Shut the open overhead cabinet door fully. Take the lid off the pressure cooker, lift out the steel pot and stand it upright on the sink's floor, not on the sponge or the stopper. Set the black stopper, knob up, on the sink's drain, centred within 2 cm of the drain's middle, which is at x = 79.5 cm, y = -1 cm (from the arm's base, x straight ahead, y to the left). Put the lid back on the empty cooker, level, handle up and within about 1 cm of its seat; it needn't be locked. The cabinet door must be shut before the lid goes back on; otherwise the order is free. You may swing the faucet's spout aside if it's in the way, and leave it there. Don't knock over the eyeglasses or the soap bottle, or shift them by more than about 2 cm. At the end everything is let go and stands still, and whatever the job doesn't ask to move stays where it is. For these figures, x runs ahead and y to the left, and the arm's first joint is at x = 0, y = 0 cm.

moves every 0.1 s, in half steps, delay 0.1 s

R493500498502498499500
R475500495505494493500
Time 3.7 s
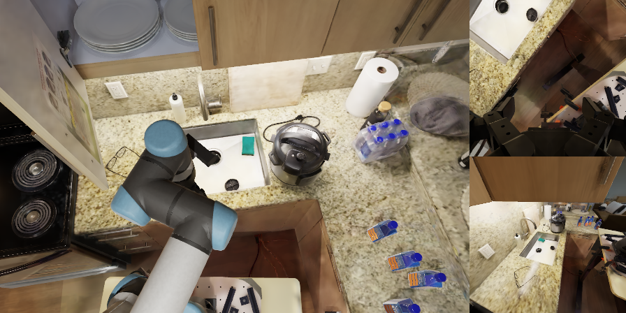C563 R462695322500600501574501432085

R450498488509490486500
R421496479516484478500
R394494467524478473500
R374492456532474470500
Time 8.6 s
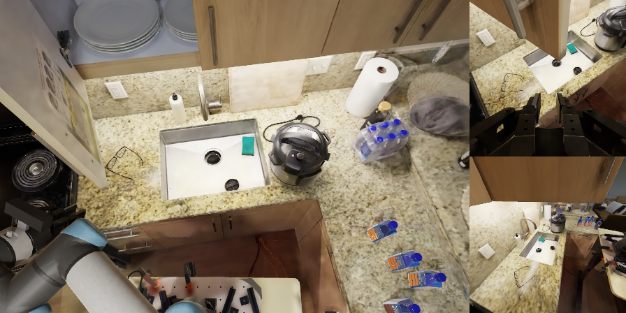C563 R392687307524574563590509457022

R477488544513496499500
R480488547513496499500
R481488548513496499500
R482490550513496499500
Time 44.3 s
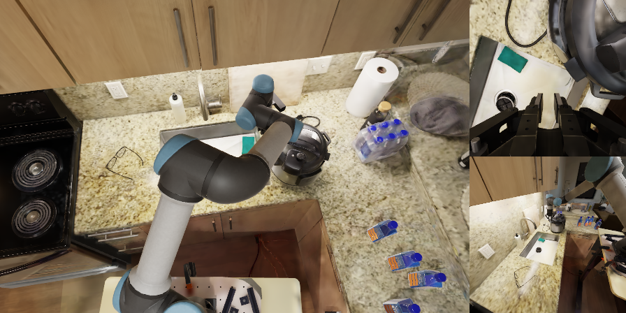C563 R529769419504600498543497410016

R658302431505576506500
R622344442504560505500
R615348437504558505500
R596368440504550505500
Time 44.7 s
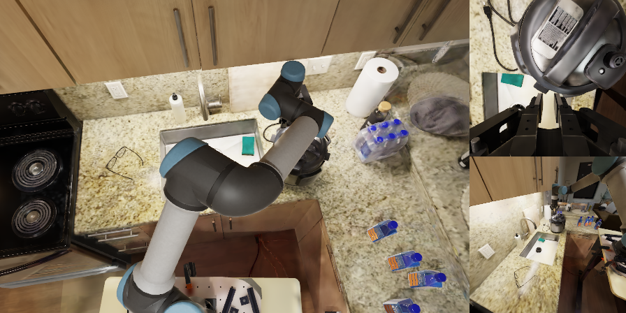C563 R545749412502600499516499401016

R577392449503542503500
R555422463503530503500
R536452477501518502500
R522472489501510502500
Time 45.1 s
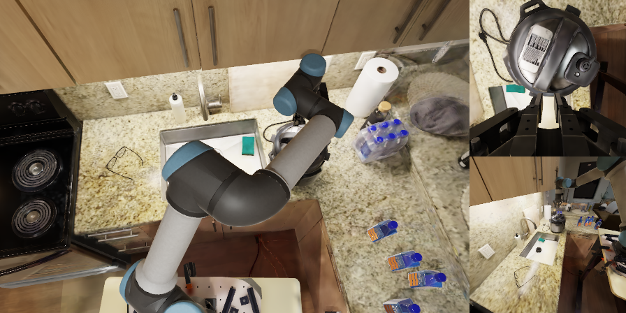C563 R553737406500600500500500400016

R513484494
R509490498
R507494499
R507496499
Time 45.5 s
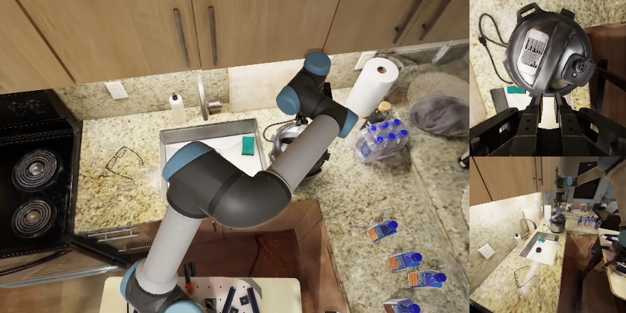C563 R554736406500600500498500400016

R506498500
hold
hold
hold
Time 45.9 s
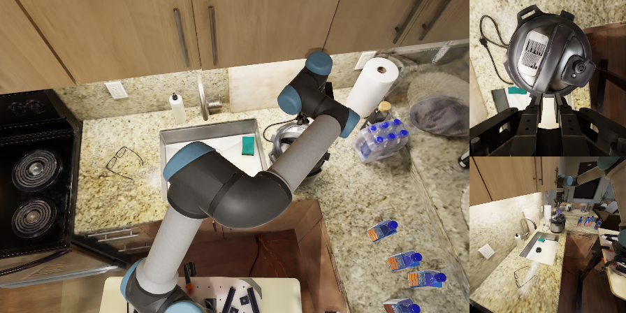C563 R555735406500600500497500400016

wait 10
R511528498499510498500
R539592496500536500500
R563652490500560500500
R570668486500566500500
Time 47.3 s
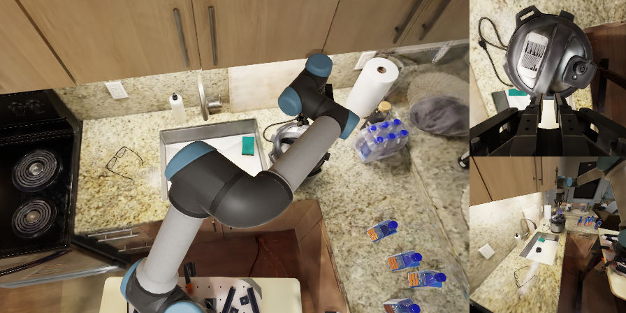C563 R557741406500600500490500401016

R558636487500554500500
R540590489500536500500
R522550492500520500500
R513526494500510500500
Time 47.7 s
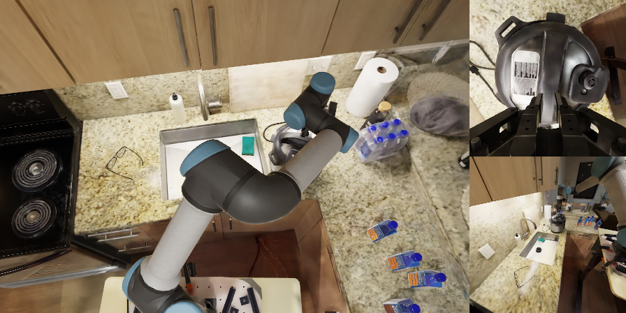C563 R563756405500600500469500405016

R509512495
R505506496
R505502496
hold
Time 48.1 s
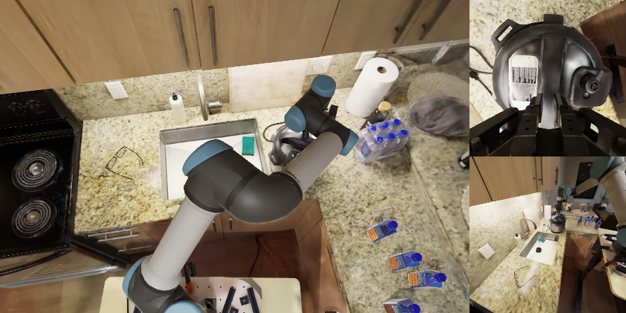C563 R564758404500600500467500405016

hold
hold
hold
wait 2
R498510501500500500532
